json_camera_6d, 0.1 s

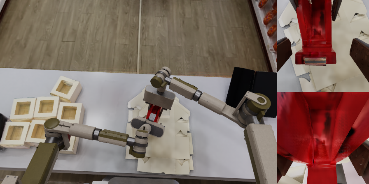R 89 109 1218, -11 66 75, 93 33 -15, 58. L 68 157 1148, 18 0 98, 93 34 -17, 84. Camera 1284, 2 -47 -88
{"right": {"position": [0.089, 0.109, 1.218], "rotation": [0.345, -0.679, 0.648, 0.933, 0.326, -0.154], "gripper": 0.058}, "left": {"position": [0.068, 0.157, 1.148], "rotation": [0.335, -0.940, -0.061, 0.925, 0.340, -0.167], "gripper": 0.084}}

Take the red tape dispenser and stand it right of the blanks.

{"right": {"position": [0.089, 0.107, 1.215], "rotation": [0.345, -0.678, 0.649, 0.933, 0.324, -0.157], "gripper": 0.040}, "left": {"position": [0.065, 0.156, 1.134], "rotation": [0.335, -0.941, -0.055, 0.927, 0.340, -0.158], "gripper": 0.084}}
